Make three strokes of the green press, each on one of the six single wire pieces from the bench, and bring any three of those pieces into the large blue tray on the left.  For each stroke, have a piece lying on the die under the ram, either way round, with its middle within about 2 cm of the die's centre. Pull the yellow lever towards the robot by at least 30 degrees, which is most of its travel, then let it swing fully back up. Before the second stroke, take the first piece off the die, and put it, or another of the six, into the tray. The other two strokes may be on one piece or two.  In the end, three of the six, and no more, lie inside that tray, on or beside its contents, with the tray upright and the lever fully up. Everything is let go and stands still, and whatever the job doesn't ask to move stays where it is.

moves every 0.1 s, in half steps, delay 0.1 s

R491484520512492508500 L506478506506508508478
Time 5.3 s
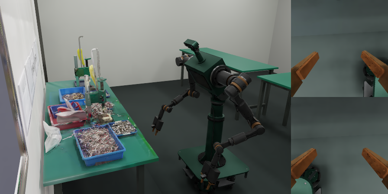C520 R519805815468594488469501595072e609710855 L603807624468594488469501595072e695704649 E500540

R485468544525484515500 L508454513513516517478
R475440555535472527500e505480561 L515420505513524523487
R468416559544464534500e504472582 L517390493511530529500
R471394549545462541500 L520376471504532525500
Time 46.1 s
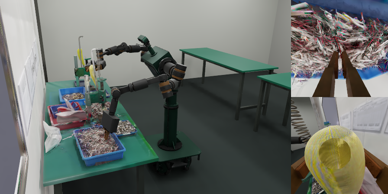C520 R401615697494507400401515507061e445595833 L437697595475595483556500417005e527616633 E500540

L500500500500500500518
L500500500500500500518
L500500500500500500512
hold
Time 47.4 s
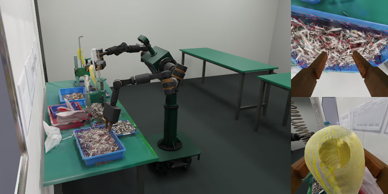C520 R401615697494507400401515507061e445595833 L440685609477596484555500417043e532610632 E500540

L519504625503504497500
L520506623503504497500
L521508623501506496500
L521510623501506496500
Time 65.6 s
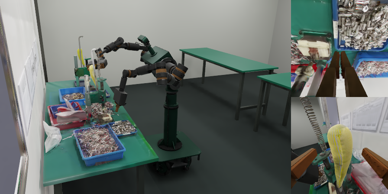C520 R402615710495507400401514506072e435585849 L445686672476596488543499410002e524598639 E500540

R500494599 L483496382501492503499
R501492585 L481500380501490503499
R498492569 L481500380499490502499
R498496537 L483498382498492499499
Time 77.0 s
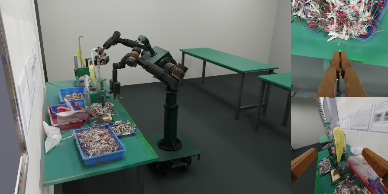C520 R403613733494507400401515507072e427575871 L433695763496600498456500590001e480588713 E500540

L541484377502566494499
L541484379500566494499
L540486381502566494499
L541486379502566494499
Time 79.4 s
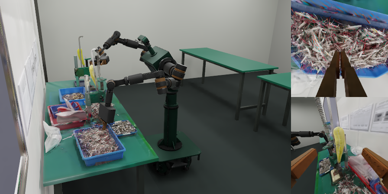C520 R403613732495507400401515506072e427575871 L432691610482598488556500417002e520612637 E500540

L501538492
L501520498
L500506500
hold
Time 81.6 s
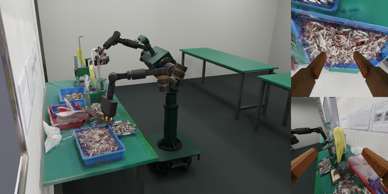C520 R403613732494507400401515507072e427575871 L436678612482598489555500417045e525607636 E500540

hold
hold
hold
hold
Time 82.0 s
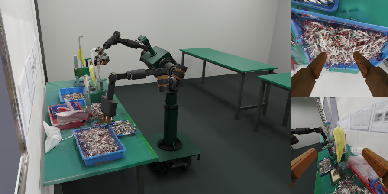C520 R403613732494507400401515507072e427575871 L436678612482598489555500417045e525607636 E500540

hold
hold
hold
hold
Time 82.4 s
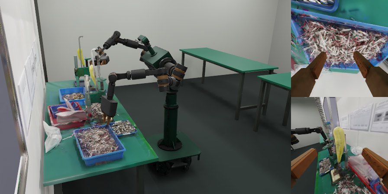C520 R403613732494507400401515507072e427575871 L436678612482598489555500417045e525607636 E500540

hold
hold
hold
hold
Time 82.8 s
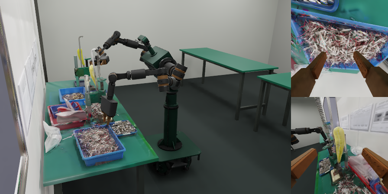C520 R403613732494507400401515507072e427575871 L436678612482598489555500417045e525607636 E500540

done
